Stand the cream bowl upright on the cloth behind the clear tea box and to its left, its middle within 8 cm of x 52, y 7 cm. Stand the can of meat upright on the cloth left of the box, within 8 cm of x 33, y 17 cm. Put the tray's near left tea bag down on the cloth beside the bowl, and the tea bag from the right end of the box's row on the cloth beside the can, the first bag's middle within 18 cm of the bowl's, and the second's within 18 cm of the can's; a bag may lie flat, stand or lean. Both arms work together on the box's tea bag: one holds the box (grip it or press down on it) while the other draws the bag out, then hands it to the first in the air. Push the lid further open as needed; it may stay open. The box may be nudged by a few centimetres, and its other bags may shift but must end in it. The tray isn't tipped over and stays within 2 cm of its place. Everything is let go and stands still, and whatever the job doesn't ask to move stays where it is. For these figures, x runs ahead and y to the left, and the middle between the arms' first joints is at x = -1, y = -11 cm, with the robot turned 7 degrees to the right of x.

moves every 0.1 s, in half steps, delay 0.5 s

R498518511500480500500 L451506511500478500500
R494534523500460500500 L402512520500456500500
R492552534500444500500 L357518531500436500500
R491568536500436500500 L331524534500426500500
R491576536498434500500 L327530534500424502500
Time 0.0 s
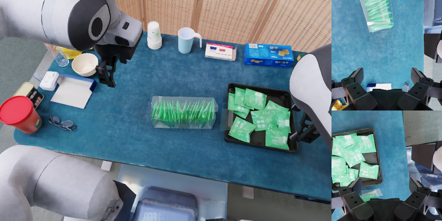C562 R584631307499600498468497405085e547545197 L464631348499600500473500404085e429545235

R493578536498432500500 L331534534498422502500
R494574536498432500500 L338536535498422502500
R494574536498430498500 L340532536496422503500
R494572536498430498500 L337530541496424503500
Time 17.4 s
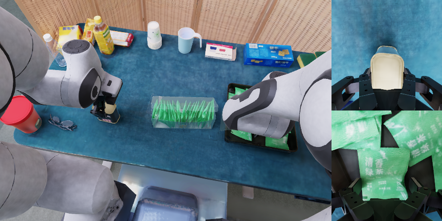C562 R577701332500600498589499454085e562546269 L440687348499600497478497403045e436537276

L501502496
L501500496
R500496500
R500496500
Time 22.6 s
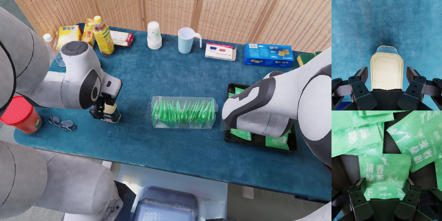C562 R577701334500600500589499454067e562547270 L441687349500600499475499403070e436537275

R496404501 L497448493504522501500
R497400507 L495446493504528501500
R500414508 L495452495504524501500
R495412519 L495450497504526501500
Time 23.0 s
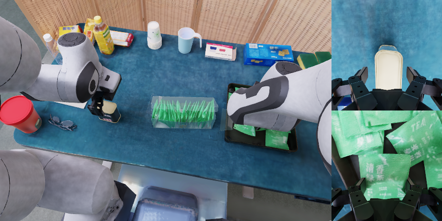C562 R578690335501600500589499455067e562542261 L441681350501600498475498403070e435537269

R493410526 L494450499504528501500
R488406535 L494448501504530501500
R486420531 L492456501504526501500
R463436540498492500490 L491462508503526504500
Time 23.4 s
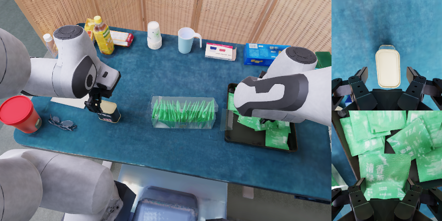C562 R578678336501600500589499455066e562539249 L441675349501600498467498405070e434537261

R442452548496486501490 L488468514503528504500
R425460557496480501490 L488470521501530504500
R437470546496484501490 L489478516501524504500
R434484551494484501490 L486486523499524506500
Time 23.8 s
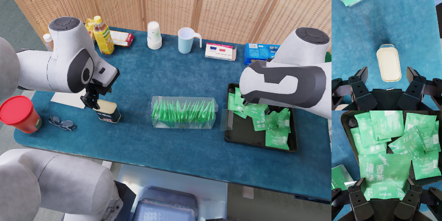C562 R579666340501600501589500454066e562538243 L442669350501600498457499410070e432538256

R431496554494484503490 L485494527498526509500
R422502560494482503490 L482500536498528511500
R429504554494484503490 L484504532498524509500
R425502555494482503490 L481508540496524509500
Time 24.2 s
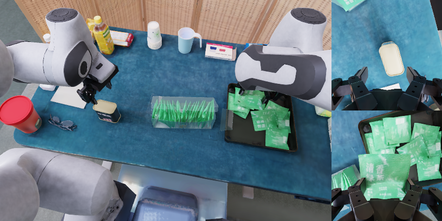C562 R572658346501600502591499460066e561537242 L441665352501600499446499416070e431538254

R421502558495482505490 L480510546496526509500
R414500563495480505490 L478510555496530511500
R425498555495482505490 L481510548496526511500
R421500558495482505490 L481510550496526511500
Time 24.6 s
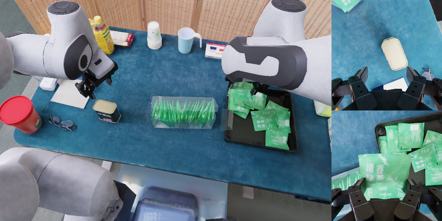C562 R564657352502600502594498467066e559538247 L441663356498600499437498422070e431538257

R420500560495480505490 L479510553496526511500
R412500563495478505490 L478510557496528511500
R425500555495480505490 L479510549496524509500
R423506555493478505490 L479510551496524511500
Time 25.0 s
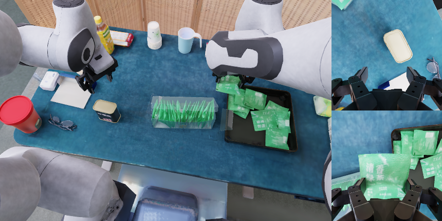C562 R554658359503600502597498475066e557540253 L440664362495600497429495430070e433537264

R421510558493474503490 L477510553496526511500
R414514563494472503490 L476510557496528511500
R425512555494476503490 L479508549496524509500
R427524554494474503490 L479508549496526511500
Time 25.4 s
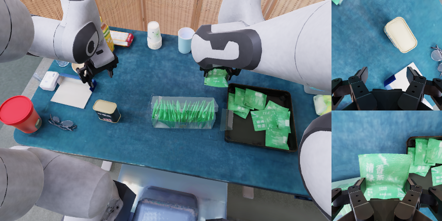C562 R544659367503600502598498482066e555542260 L438665368491600496422491438070e435537272

R431534554494472503490 L477510551496528511500
R428542558494470501490 L476508555496530511500
R440536550496474501490 L478508547496524509500
R444550547496482501490 L479508549496524511500
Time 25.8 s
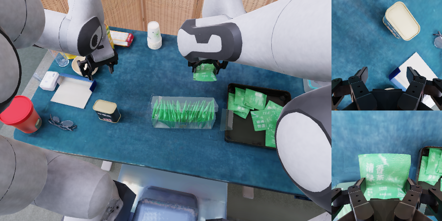C562 R534660374502600502600498491066e553546267 L437666375488599496416487447070e437537280

R449560542496488501490 L477508551496526511500
R449572544498490500490 L476508557496528511500
R457562541500492500490 L479506549496524511500
R462570536500494500490 L477508551496526511500
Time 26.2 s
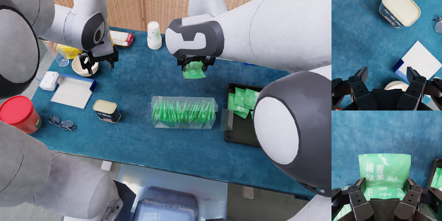C562 R525665380501600501600499502066e550550275 L436668382484599496411484457070e439539287

R467576533 L476508555494528511500
R471576530 L476508557494530511500
R474576525 L475508560494530511500
R478570522 L476508555496528511500
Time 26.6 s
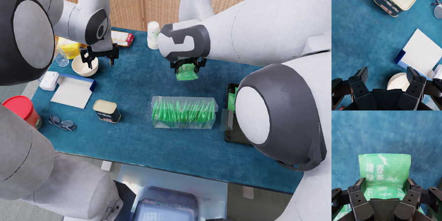C562 R519674384501600499600499506066e547556283 L434669389481598497407480468070e441540293

R479560520 L477508549496524511500
R481542520 L478506537498518509500
R483532519 L480504532498516509500
R483526519 L481502528497514507500
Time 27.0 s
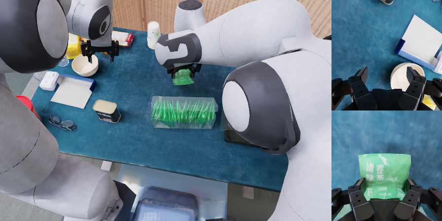C562 R517686386501600498600500508066e546562289 L433670396477597497405477479070e443542299

R483522519 L480500526497514507500
R485520517 L482500524497514507500
R485520517 L481500520497512507500
R485520515 L481500520497512507500
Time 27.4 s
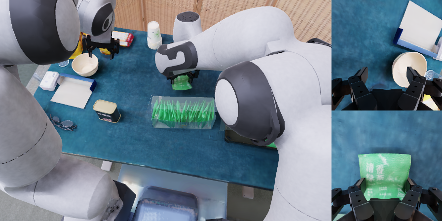C562 R516695386500600498600500508066e545567293 L432671402474596498404474489070e444545304

R485520515 L481500520499512506500
R485518517 L481500520499512506500
R485512517 L483500515499510504500
R485506517 L484500511499506504500
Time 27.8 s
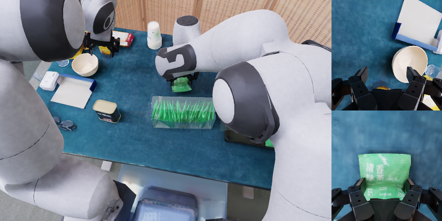C562 R516699386500600498600500508066e544569295 L431672405472596499404472494070e445546307

R487500517 L483498509499506504500
R486498515 L483498505
R488500512 L485498505
R494502509 L484498503
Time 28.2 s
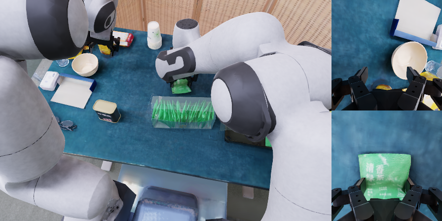C562 R516702386500600498600500508066e544571296 L431672407471596499404471498070e446547308

R499502504 L486498503
R505502503 L490498502
R506500501 L494498501
R504498499
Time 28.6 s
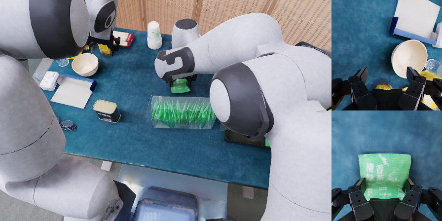C562 R514702388500600499600500508066e544572296 L431672408470595499405470499070e446547309

hold
L504500499
hold
hold
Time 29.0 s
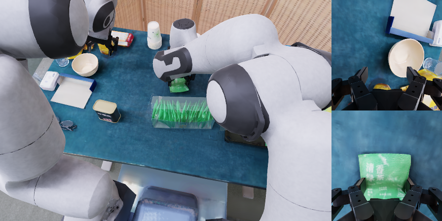C562 R513702389501600499600500508066e543573297 L429672408469595500405469501070e445547309

hold
hold
hold
hold
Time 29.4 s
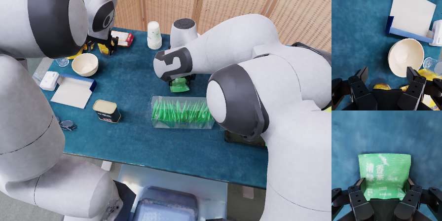C562 R514702389501600499600499508066e543573297 L429672408469595500405469501070e445547309

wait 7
R502498498500500500518 L494516499500498500472
R502498498500500500518 L486530501500498500472
R502470498500500500518 L480544500502498500476
R502440498500500500512 L476554502502500500485
R500412498 L479554506504500499495
R500394498 L483548507
R499392496 L487540507
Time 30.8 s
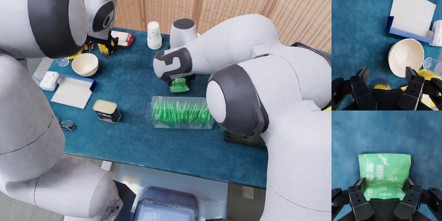C562 R514702389501600499600499508070e543572296 L428672408469595499405469501062e445548310

R499394492 L489532508
R496398489 L491528508506502499500
R496402489 L491526508506502499500
R496432489 L493520507506502499500
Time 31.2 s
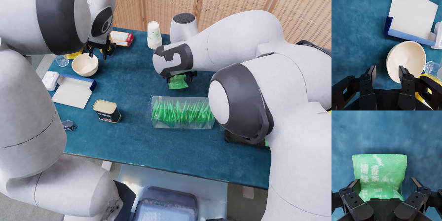C562 R514696389501600499600499508085e543570294 L425678407468595497405468500042e445550313

R497432484 L493520507
R500428480 L493518507
R501418475 L493520507
R500434478 L495516507
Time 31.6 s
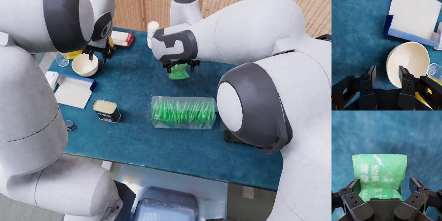C562 R514679390502600500600498508085e544563289 L424683407468595497405468501042e445551316

R505438460 L495518507
R510444443499502506500 L495518507
R513442426499502506500 L493520507
R519452407499504504500 L493520507
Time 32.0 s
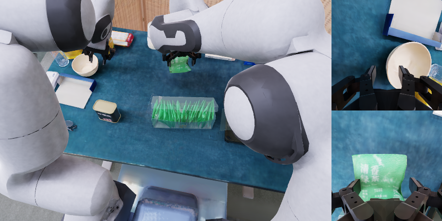C562 R514668389503600500600497509085e545558284 L423685408468595497405468501042e445552317

R523462394499506504500 L493520507
R525474385499506504500 L493520507
R518488411499506504500 L494516509
R518496411501506504500 L494516509
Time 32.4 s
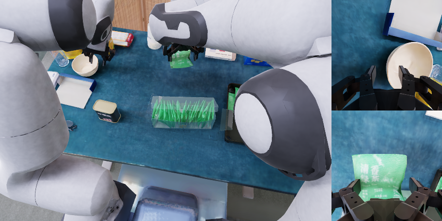C562 R515658385503600500600497508085e547553278 L423686407468595497405468501042e445553318

R518502411503506506500 L494518509
R520506403505506505500 L494518509
R516506424505506505500 L494516509
R517504419507506505500 L494516509
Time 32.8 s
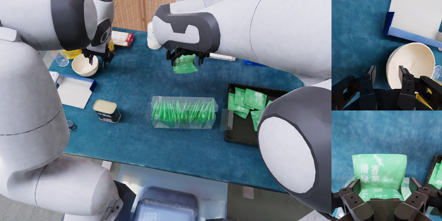C562 R518652373503600498600497506085e549546268 L422688407469595497405469501042e445554319

R517502417507506505500 L494518509
R519502409507506505500 L494518509
R517502426507506505500 L494516509
R515500430507506503500 L494516509
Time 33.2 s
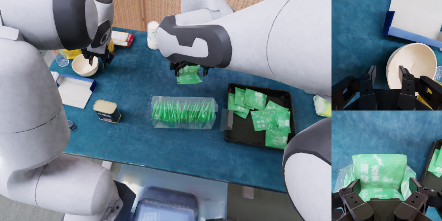C562 R521652361503600497600498504085e551542258 L421690407469595497405469501042e445554320

R513500439507506503500 L494516511
R512502445507504503500 L494514511
R509504451507504505500 L494514511
R508504458507504505500 L494512511
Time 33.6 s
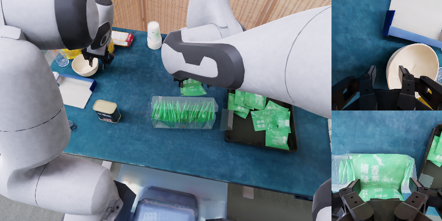C562 R524653350502600497600498502085e553539249 L421692407469595497405469501042e445555321

R507504470507504505500 L496510511
R506502477507504503500 L496508513
R504502479505502503500 L496508513506502499500
R503502481505502503500 L496506513506502499500
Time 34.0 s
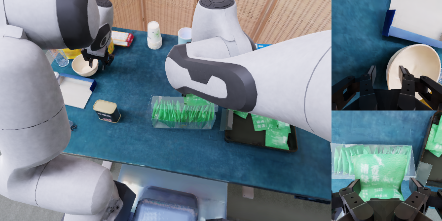C562 R526652341502600497600498501085e554537240 L420693407469595497405469501042e445556321

R503504481505502503500 L496506513
R502504479505502503500 L498506509
R501502484507502503500 L499504504
R500502488507502503500
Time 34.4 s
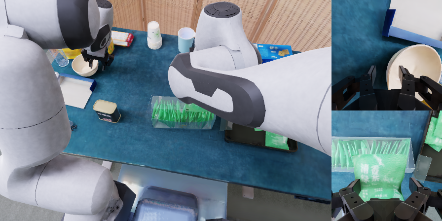C562 R528653337502600497600498500085e555537236 L420694407469595497405469501042e445556322

R499502494507502503500
R498502498505502503500
R496502501505502503500
R498502500
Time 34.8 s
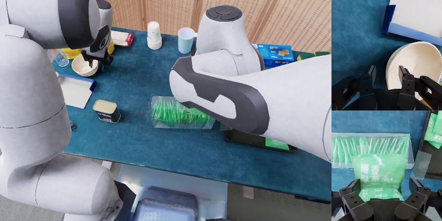C562 R528653334502600497600498499085e556537233 L420694408469595499405469501042e445557322

hold
hold
hold
hold
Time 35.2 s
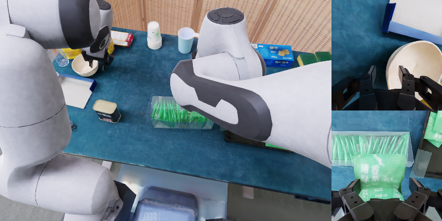C562 R528653333501600498600499499085e556537232 L420695409469595500405469501042e445557323

hold
hold
hold
R497500515500498500485
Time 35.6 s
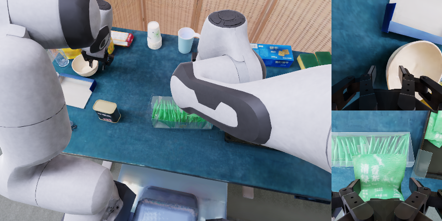C562 R528653333501600499600499498085e556537231 L420695409469595500405469501042e445557323

R494500532500498500485
R487500559500498500489
R482502587498496500500
R478504608498494500500
R483510593496494499500
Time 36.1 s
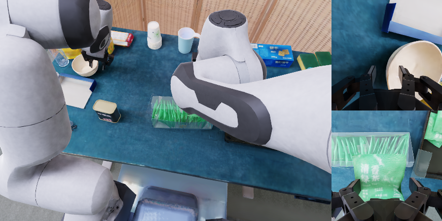C562 R528653333501600499600499498083e556537231 L420695409469595500405469501042e445557323

R484514597495492497500
R484514601495492497500
R484512611495490495500
R491510591495492495500
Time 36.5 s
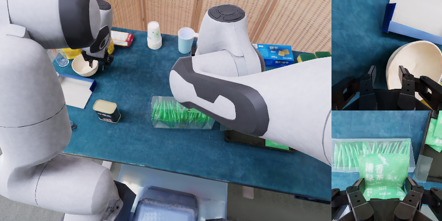C562 R527651338500600501600500498070e555537234 L420695409469595500405469501042e445557323

R491512593495492493500
R491516595495490493500
R487516604495490493500
R492514585493490493500
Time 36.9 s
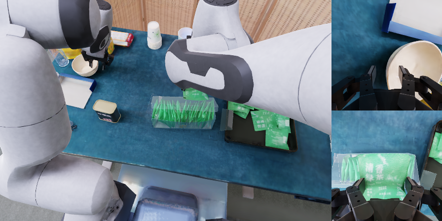C562 R523652350498600502600502499070e554538245 L420695409469595500405469501042e445557323

R492526587493490493500
R493538591493490493500
R492548599495488493500
R495542580495490493500
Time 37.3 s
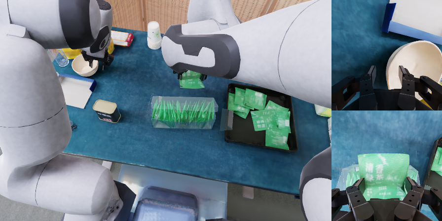C562 R521652362498600502600502502070e552541256 L420695409469595500405469501042e445557323

R498558574495492493500
R498570567495494493500
R496582568495494493500
R499568557497494493500
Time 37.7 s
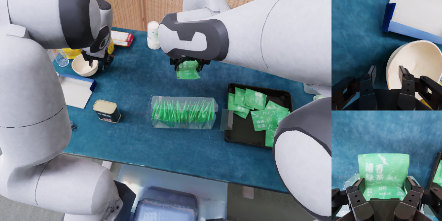C562 R518655372497600502600503505070e551545266 L420695409469595500405469501042e445557323

R499578551499494492500
R502586544499496494500
R501598540501496494500
R504578534501496494500
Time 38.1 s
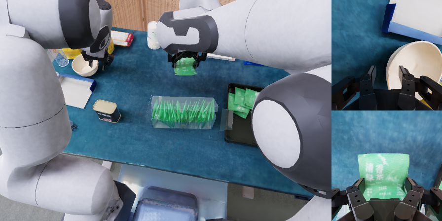C562 R517662381497600501600503506070e549551275 L420695408469595500405469501042e445557322

R506584529501496494500
R507588525501496494500
R506582523501496494500
R508584523500498492500
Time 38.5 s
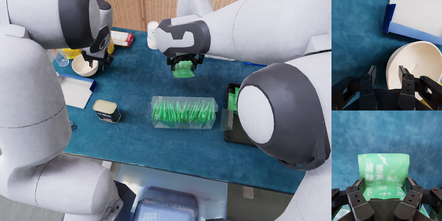C562 R516672385498600499600502507070e548556283 L420694408469595500405469501042e445557322

R508578523500498492500
R508570523500498492500
R508554523501498494500
R508546523503498493500
